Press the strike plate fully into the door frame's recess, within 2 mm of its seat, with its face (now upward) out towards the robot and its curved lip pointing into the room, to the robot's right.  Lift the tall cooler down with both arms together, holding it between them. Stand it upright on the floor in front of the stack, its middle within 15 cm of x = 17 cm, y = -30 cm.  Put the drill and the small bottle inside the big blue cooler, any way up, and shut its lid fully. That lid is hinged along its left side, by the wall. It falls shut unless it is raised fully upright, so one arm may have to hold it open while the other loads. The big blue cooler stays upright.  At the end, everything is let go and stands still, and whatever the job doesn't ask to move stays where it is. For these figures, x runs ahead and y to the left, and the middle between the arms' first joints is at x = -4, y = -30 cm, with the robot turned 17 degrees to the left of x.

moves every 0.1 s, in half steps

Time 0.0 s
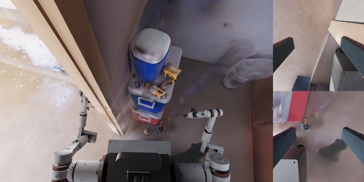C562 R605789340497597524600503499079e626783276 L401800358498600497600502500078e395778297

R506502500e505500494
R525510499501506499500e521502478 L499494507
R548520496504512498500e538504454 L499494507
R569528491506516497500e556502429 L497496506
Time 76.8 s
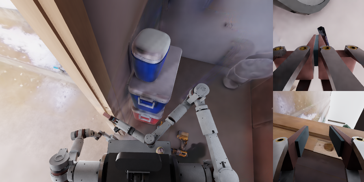C562 R451710320418520554474404496040e580680335 L448927299549583473418534454000e401774302

L488500513507504501500
L485500519509502503500
L485500519509502503500
L486500517509504503500
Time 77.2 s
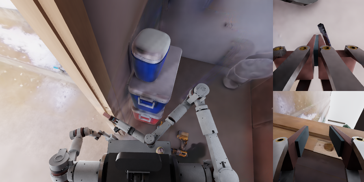C562 R451710320418520554474404496040e580680335 L445928303547585478416535459000e399772304

L485500516509504503500
L486498517507504501500
L486498517507504501500
L486500517509502503500
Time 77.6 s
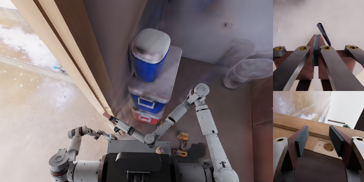C562 R451710320418520554474404496040e580680335 L442927306545587481414536464000e396771306

L492500509
L492500509503502500500
L489500512507504501500
L490500510507502501500
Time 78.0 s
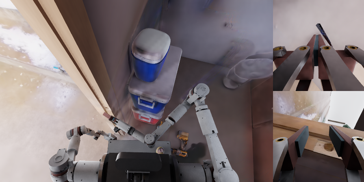C562 R451710320418520554474404496040e580680335 L440928309544589484413537467000e394770306

L495500509
L492500512504502501500
L490500510506504503500
L493500507
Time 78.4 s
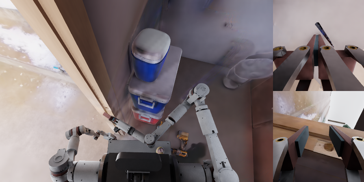C562 R451710320418520554474404496040e580680335 L438928310543589486412537469000e392769306

L496500507503500500500
L495500506504502501500
L495500506
L495500506503500500500
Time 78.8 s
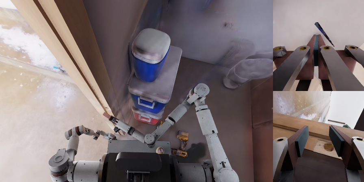C562 R451710320418520554474404496040e580680335 L437928312542590488412537471000e391769306

L495500506
L497500503503500500500
L497500503
L497500503
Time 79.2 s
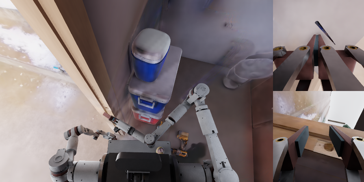C562 R451710320418520554474404496040e580680335 L437927314542590490412538472000e389769306

L497500503501502501500
L496500504
L499500504
L497500503503500500500
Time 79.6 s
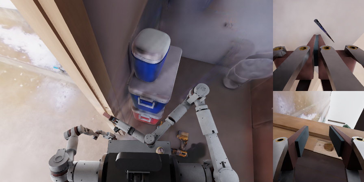C562 R451710320418520554474404496040e580680335 L436927314542590491411538473000e389768306

L496500504
L497500506
L497500503501502501500
L497500503
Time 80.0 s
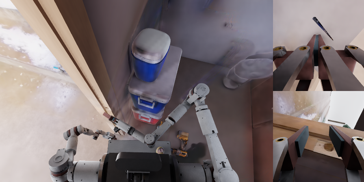C562 R451710320418520554474404496040e580680335 L435927315541591491411538474000e388768306

L499500504
hold
hold
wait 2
L500488500
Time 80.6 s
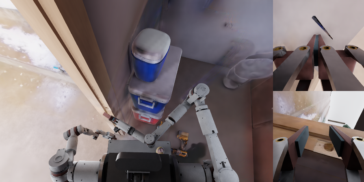C562 R451710320418520554474404496040e580680335 L435927314541591491411538474000e388768306

L500476497
L504484487497500497500
L507494481496498496500
L508500474496498496500
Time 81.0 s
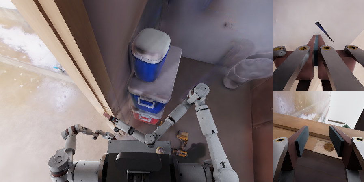C562 R451710320418520554474404496040e580680335 L436924312542590490412539473000e385766308

L509500473494500497500
L506500473494500497500
L508500474496500496500
L509500473494498497500
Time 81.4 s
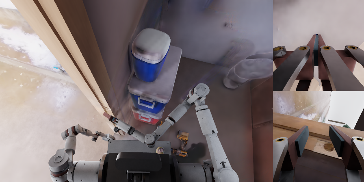C562 R451710320418520554474404496040e580680335 L437924307545588487413540471000e385767307

L509500473494498497500
L506504479496500496500
L504508481496500499500
L501512490
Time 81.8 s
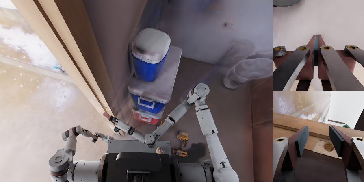C562 R451710320418520554474404496040e580680335 L438926303546587484414540469000e386768305

L503514497
L501512501
L503508506
L505502510
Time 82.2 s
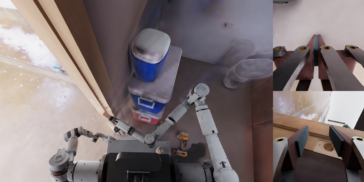C562 R451710320418520554474404496040e580680335 L438928303546587484414540469000e389770304

L506500511
L505500513
L506500514
L504498507
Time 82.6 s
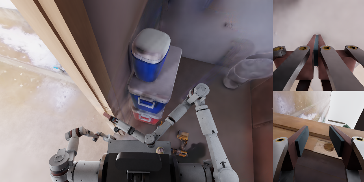C562 R451710320418520554474404496040e580680335 L439928305546587483414540469000e391771304

L501496501
L500484500
L500476500
L496482507506510503540
